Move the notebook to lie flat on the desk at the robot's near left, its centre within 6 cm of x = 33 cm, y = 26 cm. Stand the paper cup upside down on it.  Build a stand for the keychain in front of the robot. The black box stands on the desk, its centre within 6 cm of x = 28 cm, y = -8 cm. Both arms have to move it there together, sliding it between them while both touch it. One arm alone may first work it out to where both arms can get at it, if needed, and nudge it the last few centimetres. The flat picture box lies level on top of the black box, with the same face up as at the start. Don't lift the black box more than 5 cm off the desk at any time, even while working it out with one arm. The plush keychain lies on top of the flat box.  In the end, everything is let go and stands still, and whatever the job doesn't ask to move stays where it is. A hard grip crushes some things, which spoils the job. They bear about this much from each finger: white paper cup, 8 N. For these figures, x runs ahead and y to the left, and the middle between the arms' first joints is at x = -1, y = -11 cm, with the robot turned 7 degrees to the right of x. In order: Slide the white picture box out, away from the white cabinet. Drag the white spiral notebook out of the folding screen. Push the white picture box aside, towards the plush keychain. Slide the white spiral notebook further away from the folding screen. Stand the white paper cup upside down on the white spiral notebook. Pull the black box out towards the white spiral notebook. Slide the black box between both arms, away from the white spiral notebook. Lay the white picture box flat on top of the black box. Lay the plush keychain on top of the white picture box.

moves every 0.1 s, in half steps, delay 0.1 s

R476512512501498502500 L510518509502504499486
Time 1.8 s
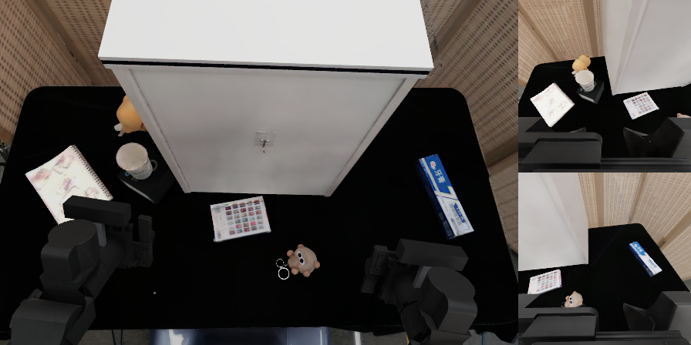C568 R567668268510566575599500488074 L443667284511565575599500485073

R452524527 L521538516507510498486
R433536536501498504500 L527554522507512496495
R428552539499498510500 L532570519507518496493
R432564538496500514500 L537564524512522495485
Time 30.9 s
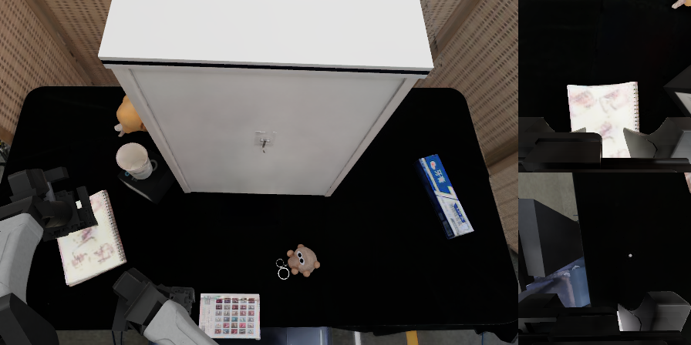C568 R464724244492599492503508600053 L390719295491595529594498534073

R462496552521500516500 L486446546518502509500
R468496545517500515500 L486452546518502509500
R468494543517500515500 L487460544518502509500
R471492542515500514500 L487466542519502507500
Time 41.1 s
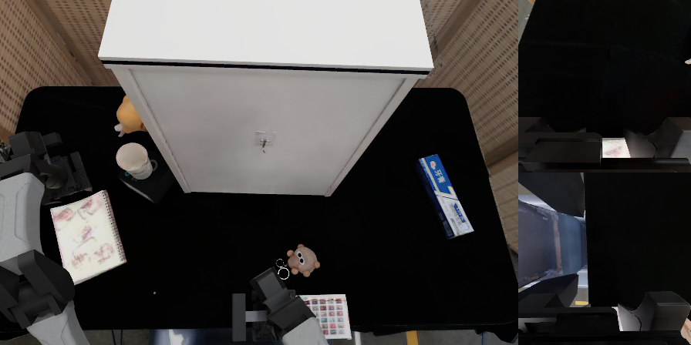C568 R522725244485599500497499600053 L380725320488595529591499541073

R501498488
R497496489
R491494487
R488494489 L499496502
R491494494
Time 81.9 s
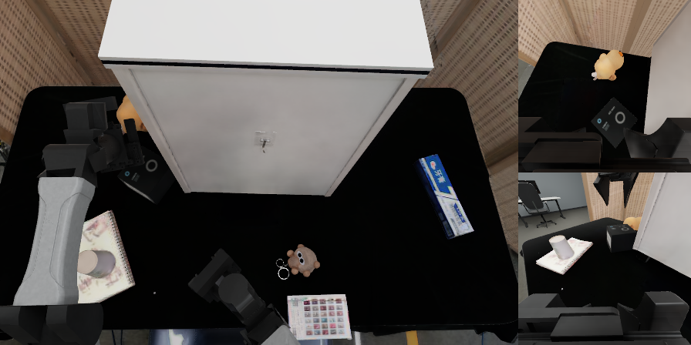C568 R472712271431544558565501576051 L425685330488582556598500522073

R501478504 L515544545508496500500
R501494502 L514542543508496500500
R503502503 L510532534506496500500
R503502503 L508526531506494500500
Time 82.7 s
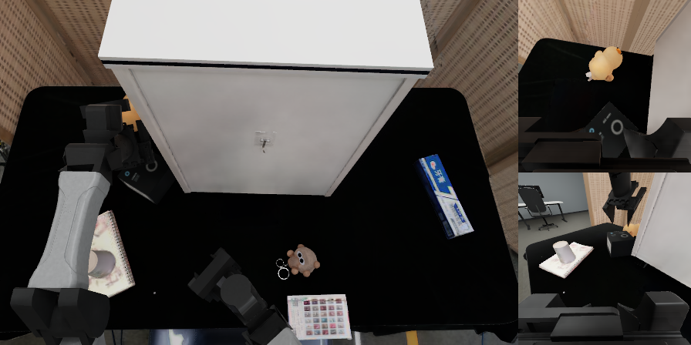C568 R472709272430542558564500577051 L427694334488582556598499522073

L510516532508496500500
L509516529508496500500
L506516524506496502500
R497498503 L505514522506496502500
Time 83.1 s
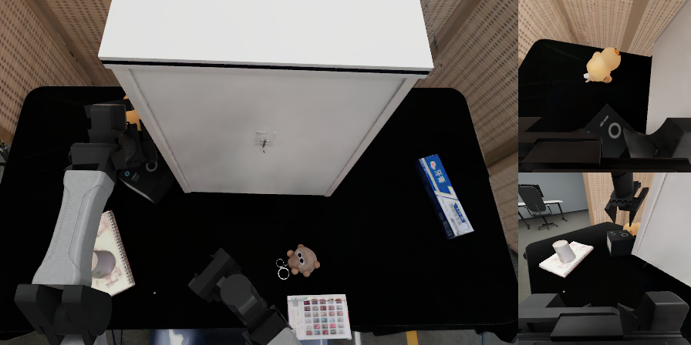C568 R472709271431543558564500577051 L428695336488581557598499522073

R497498503 L504512517504496501500
R497498503 L504512517504496499500
L504512517
L502510515
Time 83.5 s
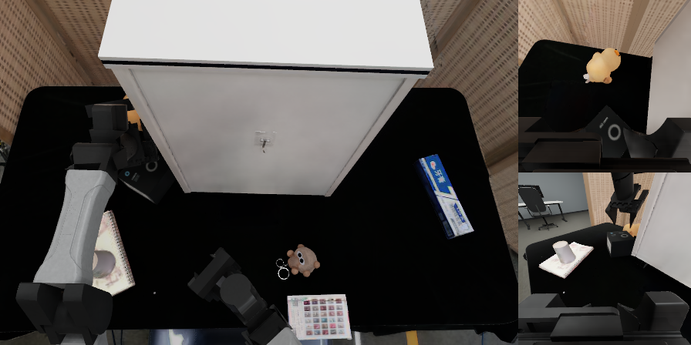C568 R472708272430542558564500577051 L428695336487581558597499523073

L503504511
L502496507
L501492504
L499492504
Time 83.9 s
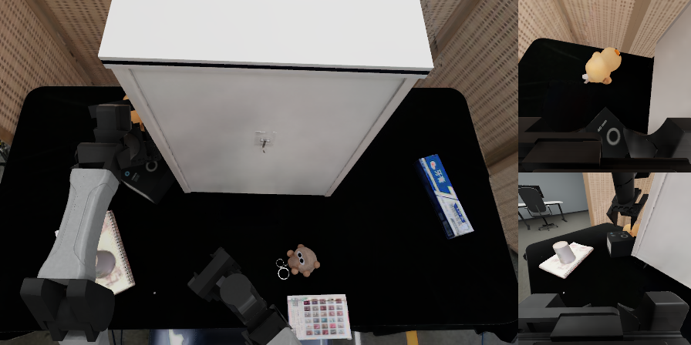C568 R472708272430542558564500577051 L429697338487580558597499524073

L498492501
L500492500
L500494500
L500494500
L498494499
L498494499
L500494500
L498494499
L500494500
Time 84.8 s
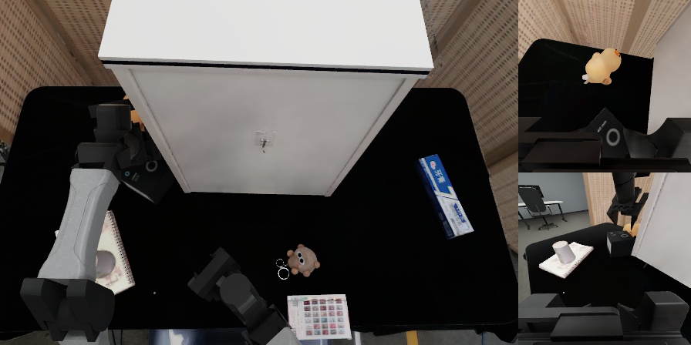C568 R472709272431543558564500577051 L429697338487580558597499524073

L500494500
L498494499
L498496499
hold
hold
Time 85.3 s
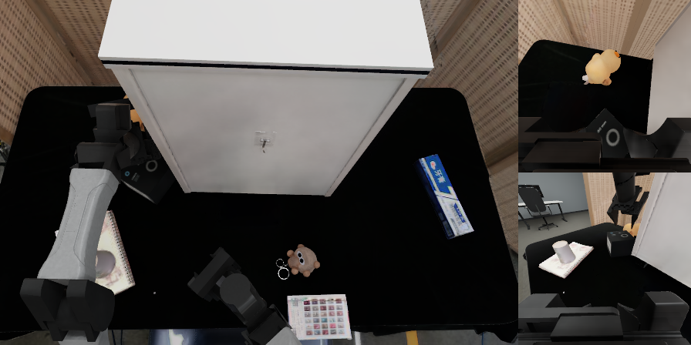C568 R472709272431543558564500577051 L429696338487580559597498524073

L498512508
L495524517502500501500
L494544531
L491566543
L489582549
L487588548498500501500
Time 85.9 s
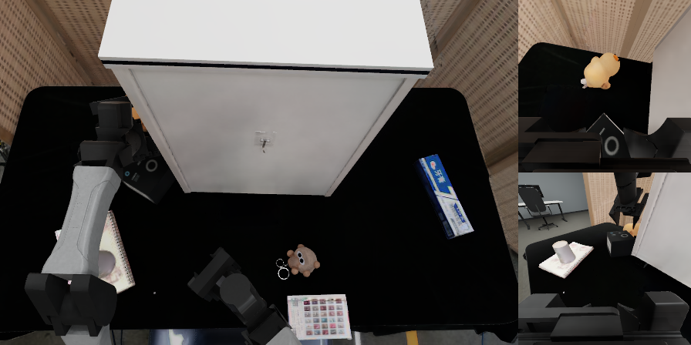C568 R472709272431543558564500577051 L429701344487579560597498524073

L485576542
L484562539
L485548535
L486542529
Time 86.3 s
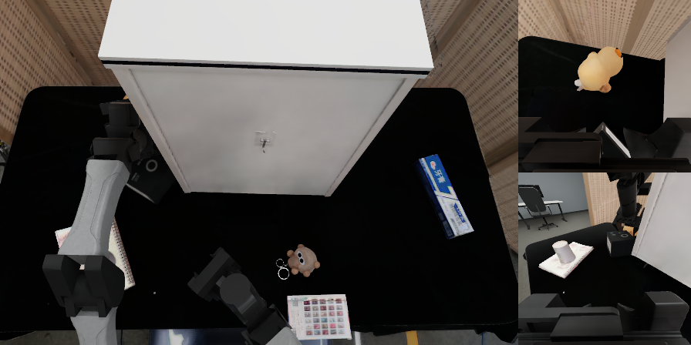C568 R472709272431543558564500577051 L428710349486579560597498524073

L490534516
L493530502
L496528491
L498528483494502500500
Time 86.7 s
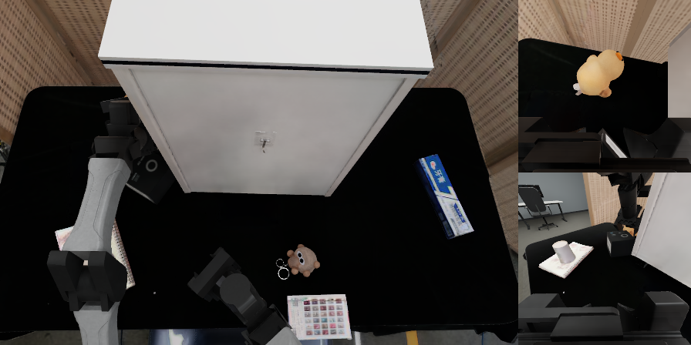C568 R472709272431543558564500577051 L428712351486578561597498525073

L499524473492502500500
L498500477494502498500
L500498467492502498500
L502500459490502497500
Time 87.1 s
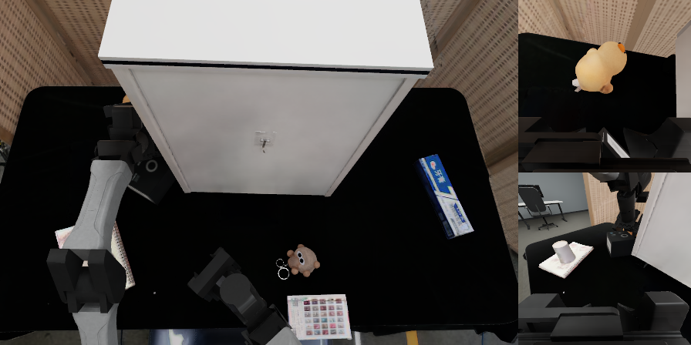C568 R472709272431543558564500577051 L427715349486580559597500524073

L501500449488502497500
L502502443486502496500
L503504439485502494500
L505508433485502494500
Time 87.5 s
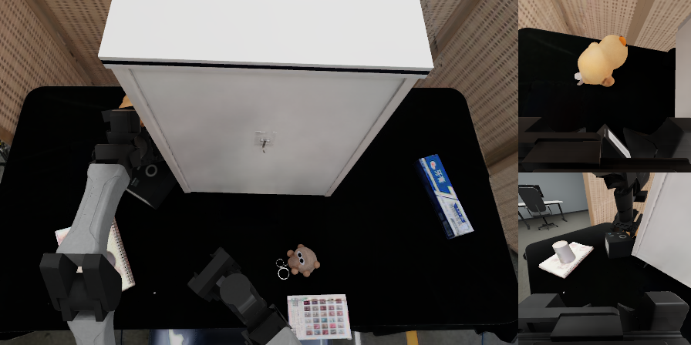C568 R472709272431543558564500577051 L427714343486582556597500524073

L507510432483502495500
L505512431483502495500
L507514434483502495500
L508516430481502495500
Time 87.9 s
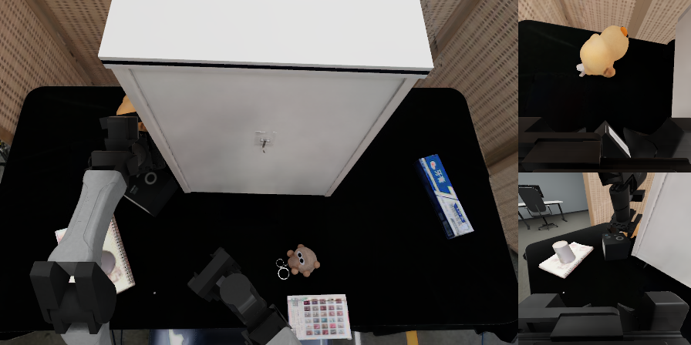C568 R472709272431542558564500577051 L428713336487584554597499524074

L510518428481502495500
L511520426481502495500
L513520425480502497500
L514520423478502496500
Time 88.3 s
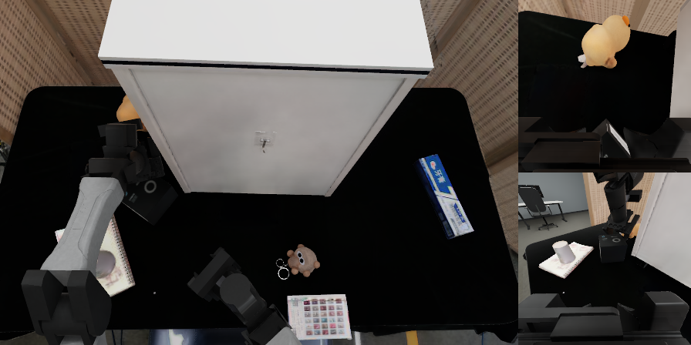C568 R471709272431542558564500577051 L428712330488585551597499524074

L514522423478502496500
L515524419478504496500
L519526418478504496500
L522526417478504496500
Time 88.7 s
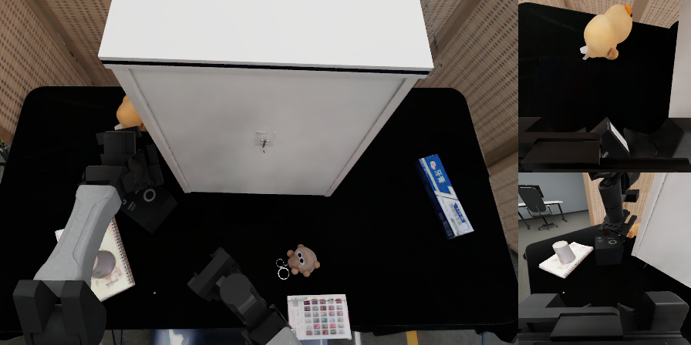C568 R471709272431542558564500577051 L429712324489587549597499524074

L523526419478504496500
L525526418477504494500
L525526418477504494500
L525526418477504494500
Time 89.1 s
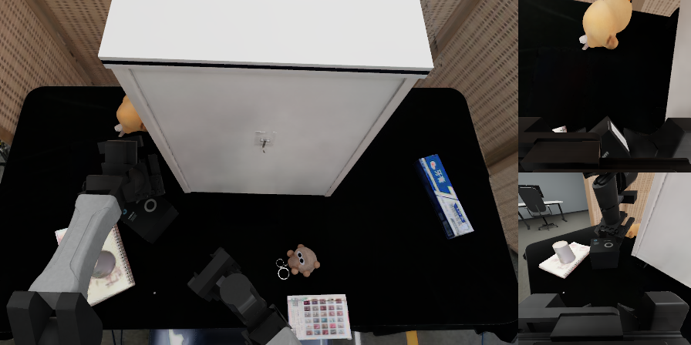C568 R471709272431542558564500577051 L431712317490588546597499523074

L524528422477504494500
L522528429478502496500
L517526449478502496500
L513524464480502497500
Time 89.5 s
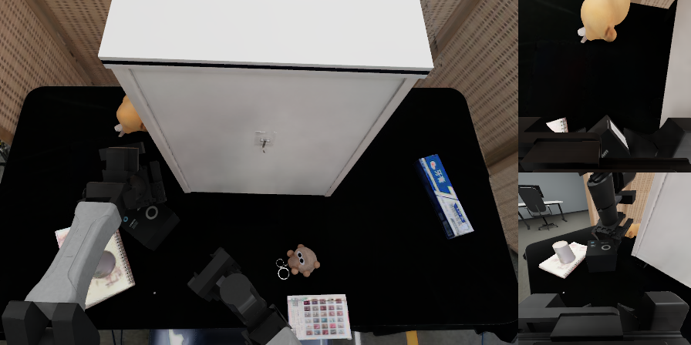C568 R471709272431542558564500577051 L432712313490589545598499522074

L511524472480502497500
L510524476483502495500
L508522484485502496500
L507520489486502496500
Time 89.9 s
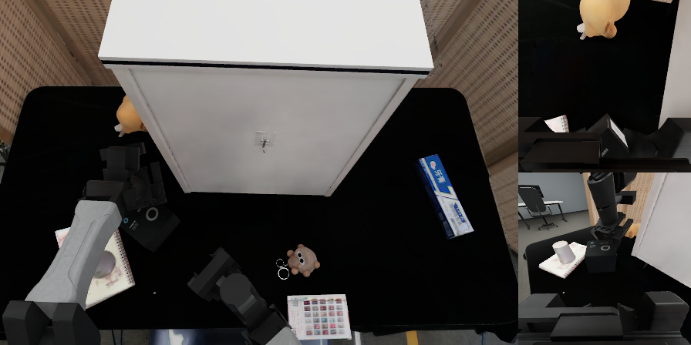C568 R471709272431542558564500577051 L432711312491590542598500522074

L505518495488502497500
L504518501488502497500
L502518499490502497500
L504520493490502497500
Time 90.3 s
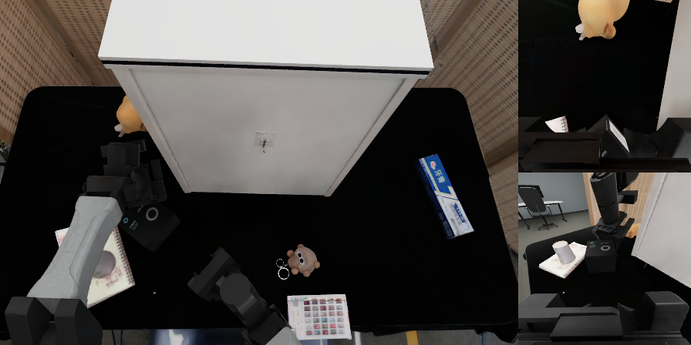C568 R471709272431542558564500577051 L433711314491591541598500522074

L504522486490502497500
L504522485490502497500
L504522486490502497500
L504522486490502497500
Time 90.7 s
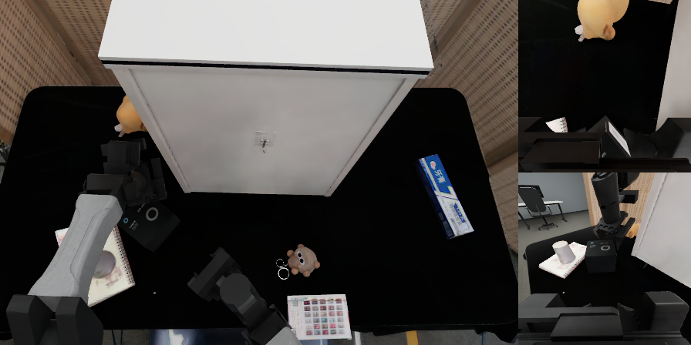C568 R471709272431542558564500577051 L433711314492591541598499522074

L503522488490502497500
L503516490494500498500
L502508494
L502504494
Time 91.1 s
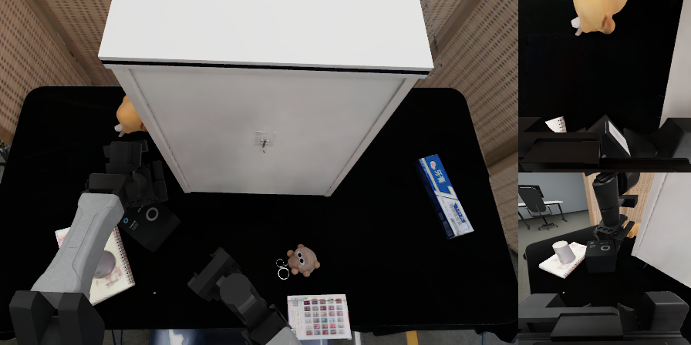C568 R471709272431542558564500577051 L433713313492592538598500521074

L502504494
L501504496
L501504496
L501504496
L503504497
L503504497
L503504495
L501504496
L501504496
R490504506 L496502515495494497495
R482508512 L491498535493490494495
R472510520 L485498544490480489500
R470508521 L476490543491474487500
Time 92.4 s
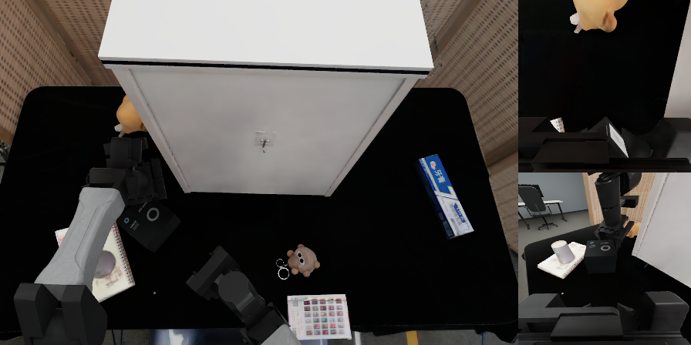C568 R470710274431543558564500577051 L433715316494594533597497524068

R466506520501498502500 L465480530493466486500
R465506516 L459476522493464486500
R463506515501496502500 L460480512491464487495
R463508515 L463488507491464487495
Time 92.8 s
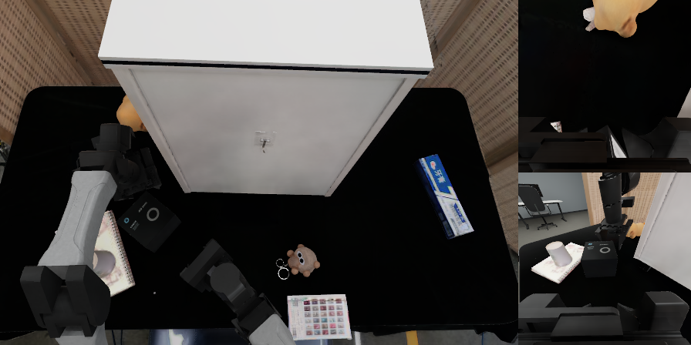C568 R466712277430543558564500577051 L428715320497596527591491541067

R463506515499496502500 L467492502491466487495
R463506515 L469492494489466487500
R465508514500496500500 L469492494491466487500
R466512512 L469490494493464486500
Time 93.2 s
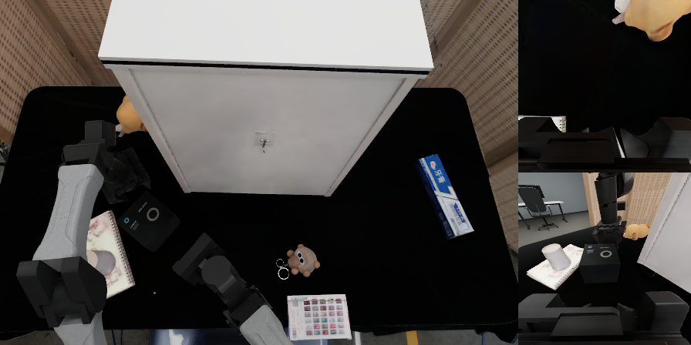C568 R460713282429541558563499578051 L424716318502598519582488557062

R466516510498496499500 L472492489493464488495
R469518507496496499500 L476492490495468488495
R476516504 L481494495498476493495
R482514499 L487496493499480496500
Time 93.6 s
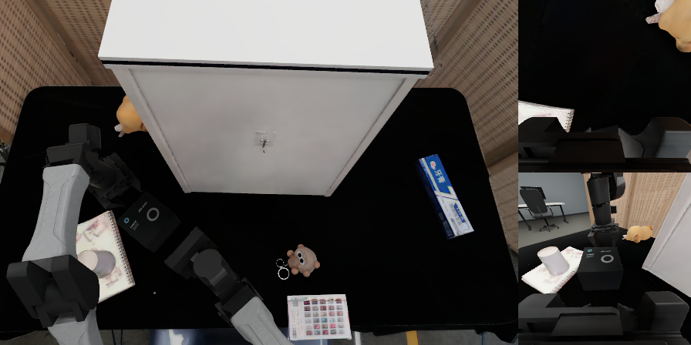C568 R456714285429540557562499578051 L421716315507599513570486570056

R485512496497496497500 L489496493501484496495
R485514494495496497500 L489492495502486499495
R485516494495496497500 L485478502508486500500
R485518494495496497500 L481470510512486501500
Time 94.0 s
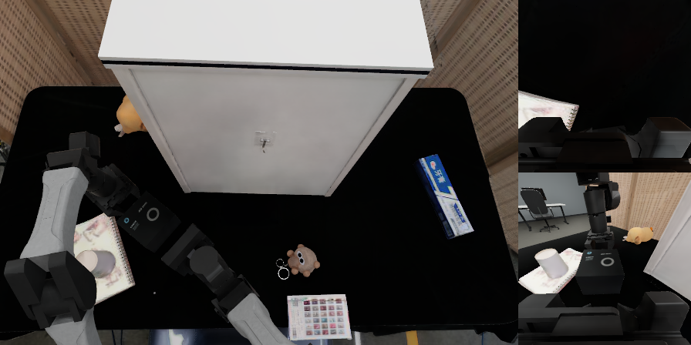C568 R454714286428539557562499578051 L422721310510599505564489576050

R487518493495496497500 L482464514514488502500
R490518489495496497500 L482460522517492505500
R493516488495496497500 L482458528519496507500
R495514486495496497500 L484458529521498507500
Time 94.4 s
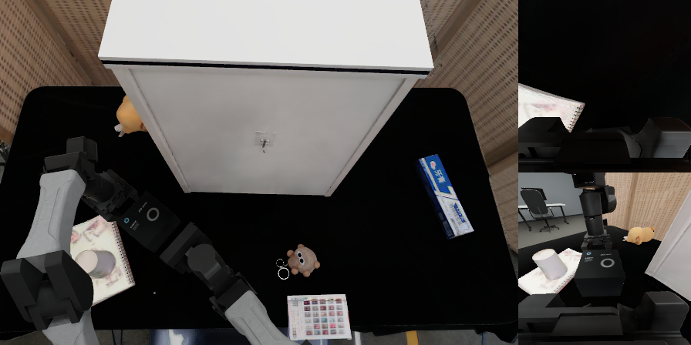C568 R453715287428539557562499578051 L421722308513599503560490580050

R495512486495496497500 L484458529520500509500
R495512486495496497500 L484458529520500509500
R495510488495498497500 L485464527518500509500
R496508491 L487478519513500507500
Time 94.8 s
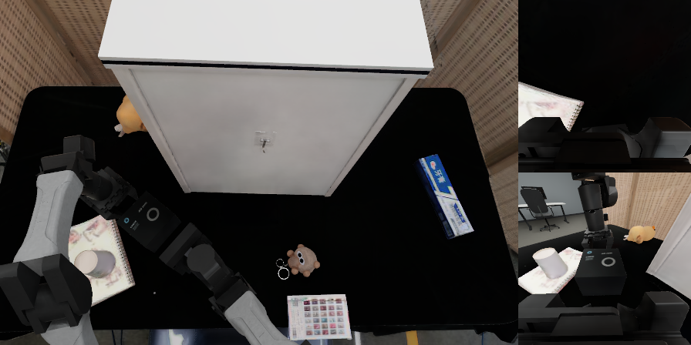C568 R453716286428541556561499579051 L421717310511599510560485579050

R497506495 L489494512505500505500
L491504504
L494506500
L496506499
